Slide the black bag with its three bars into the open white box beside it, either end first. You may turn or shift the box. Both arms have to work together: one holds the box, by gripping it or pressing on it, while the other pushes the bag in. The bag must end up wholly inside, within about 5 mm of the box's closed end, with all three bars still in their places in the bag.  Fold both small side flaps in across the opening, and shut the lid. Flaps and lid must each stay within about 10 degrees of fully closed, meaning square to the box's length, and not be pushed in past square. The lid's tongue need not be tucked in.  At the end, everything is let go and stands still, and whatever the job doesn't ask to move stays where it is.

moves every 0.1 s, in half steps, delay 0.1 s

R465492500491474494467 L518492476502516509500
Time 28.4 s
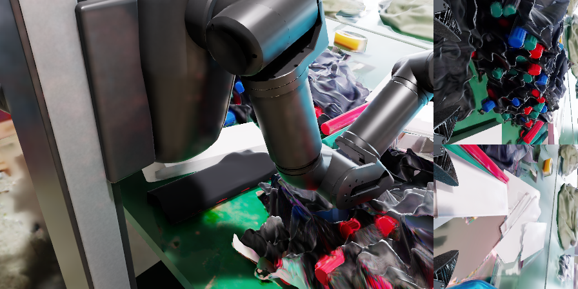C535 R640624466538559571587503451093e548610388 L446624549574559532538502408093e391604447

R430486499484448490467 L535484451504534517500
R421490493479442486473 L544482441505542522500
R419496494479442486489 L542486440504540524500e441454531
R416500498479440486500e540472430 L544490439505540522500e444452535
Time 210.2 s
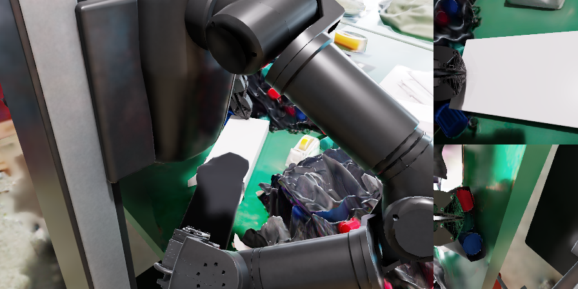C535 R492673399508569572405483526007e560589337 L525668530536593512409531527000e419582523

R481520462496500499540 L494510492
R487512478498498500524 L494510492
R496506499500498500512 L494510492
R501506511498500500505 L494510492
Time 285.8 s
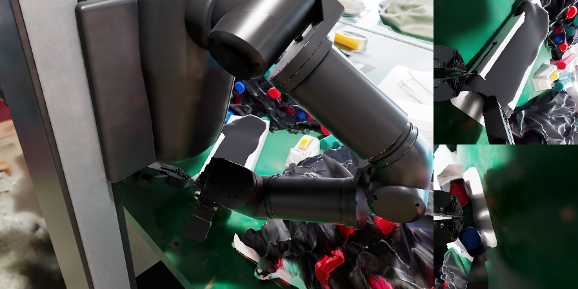C535 R502673456502564577408471526000e566597363 L486674460577555533540500408001e375588471

R511486523506504500500
R511486523506504500500
R511486523508502500500
R511486523509502498500
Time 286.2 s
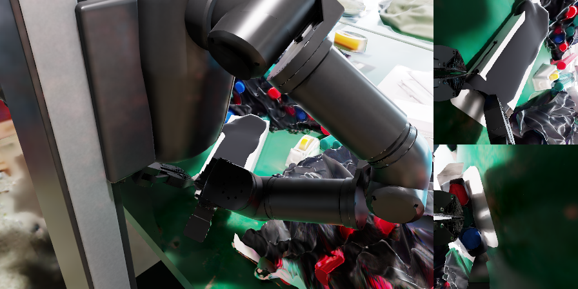C535 R502673457502563577408471527000e566597363 L485674460577555533540500408001e375588471

R511486523507502498500
R511486523506504500500
R511486523508504500500
R513486524508504500500
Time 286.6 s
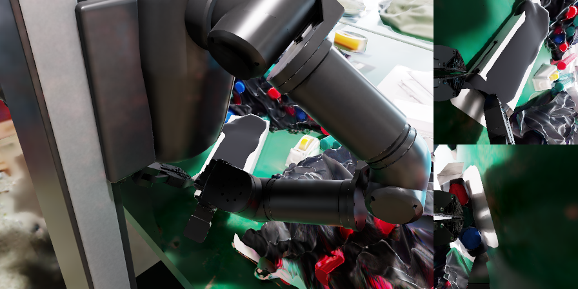C535 R502673457503562578408470527000e566597363 L485674460577555533540501408001e375588471

R512486526506502500500
R512486526506502500500
R514486528507502498500
R514484528507502498500
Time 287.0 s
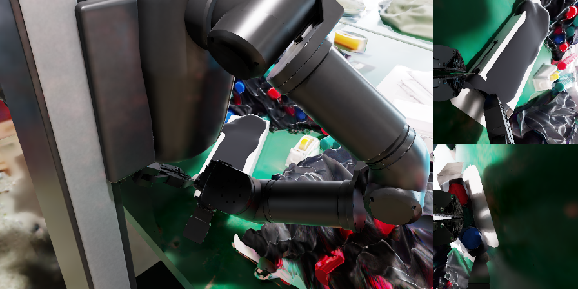C535 R502673457503562578408470527000e565598363 L485674460576555533540501408001e375588471

R514484528507502498500
R515484531506502500500
R515484531506502500500
R515484531507502498500
R516484533507502498500
R516484533507502498500
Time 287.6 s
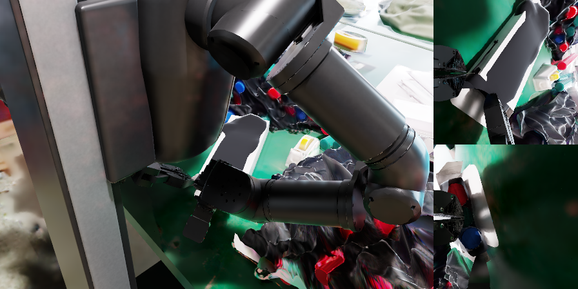C535 R502674458503563578409470527000e565598364 L485674460576555533540501408001e375588471

R516484533507502498500
R518484535507502498500
R518482535507502498500
R517482537507502498500
R519482538507502498500
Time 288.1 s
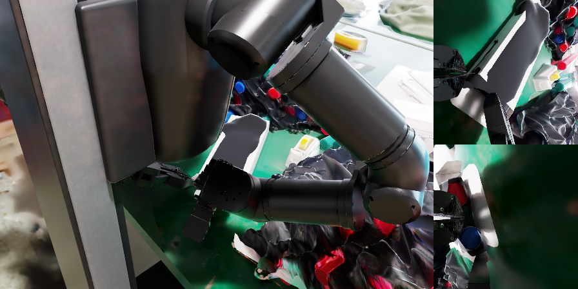C535 R502674458502563578409470527000e566598364 L485674460576555533540501408001e375588471

R500500500500500500500
R500500500
R500498494
R500498494
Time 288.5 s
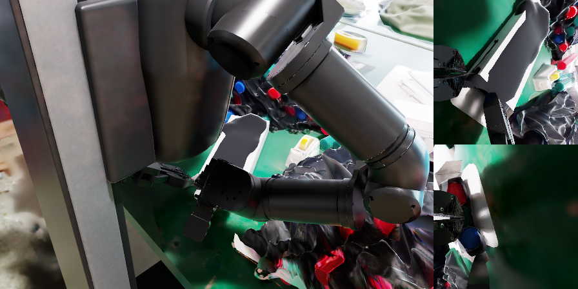C535 R502674458502563578408470527000e566598364 L485674460577555533539500408001e375588471

R499498496
hold
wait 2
R496502484502502499500
R491504469505502497500
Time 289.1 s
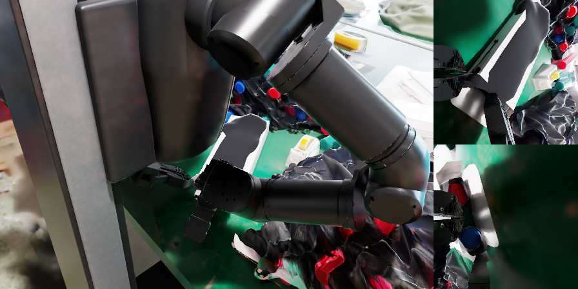C535 R502673457503562579409470527000e565598363 L485674460577555533539500408001e375588471

R490514458500500498540
R491522454496500499540
R494516474498500500540
R496512484498500500524
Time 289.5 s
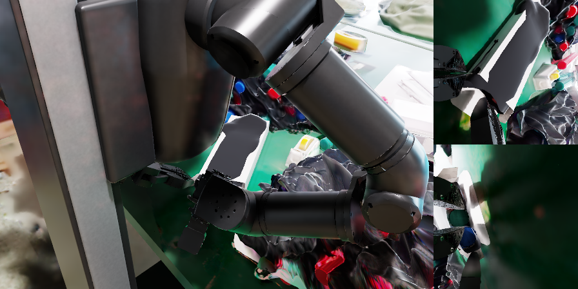C535 R500674451504561579409470527038e564598360 L485674460577555533539500408001e375588471

R503508505498500500512
R506508516498500500505
R509504523
R509502523
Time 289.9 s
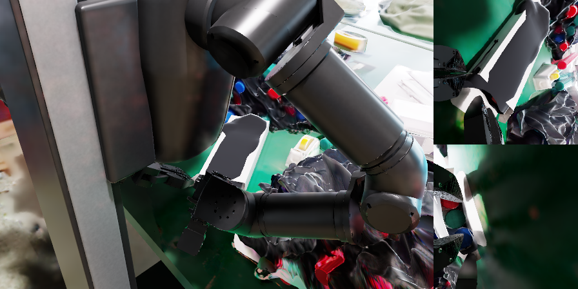C535 R501675453504561579409470528049e563599360 L485674460577555533539500408001e375588471

R508502518
R506500518
R504500516
R505502514
